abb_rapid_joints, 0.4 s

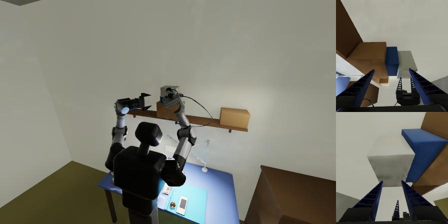R joints -120 -37 12 -79 -42 82 27, 498 6 912, 91 41 0, 0 0 -100, 55. L joints -88 56 12 -104 60 89 -20, 475 171 834, 91 -42 0, 1 0 100, 103. Camera -552 -384 1150, 88 32 -35, 34 -94 0
T_ROB_R: MoveAbsJ [-120.2,-37.0,12.2,-78.8,-42.0,82.5,27.5], vmax, fine, tool0;
T_ROB_R: g_MoveTo 55.4;
T_ROB_L: MoveAbsJ [-87.8,56.0,11.8,-104.2,59.6,88.6,-19.7], vmax, fine, tool0;
T_ROB_L: g_MoveTo 102.6;

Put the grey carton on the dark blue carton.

T_ROB_R: MoveAbsJ [-120.2,-36.6,12.2,-76.7,-41.8,81.0,26.1], vmax, fine, tool0;
T_ROB_R: g_MoveTo 53.9;
T_ROB_L: g_MoveTo 103.4;
